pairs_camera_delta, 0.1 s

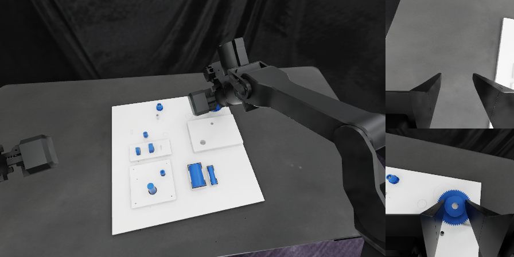R 64 -90 605, -26 -4 97, 92 -31 23, 30. L -355 78 408, -20 14 97, 93 -30 23, 50. Camera 537, 4 -53 -85

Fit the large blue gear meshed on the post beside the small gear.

R: position x=-84 y=+3 z=-6 rotation rx=+0.3 ry=-4.1 rz=-6.4 grip=-6 | L: position x=+0 y=+0 z=+0 rotation rx=+0.0 ry=+0.0 rz=-0.1 grip=+1
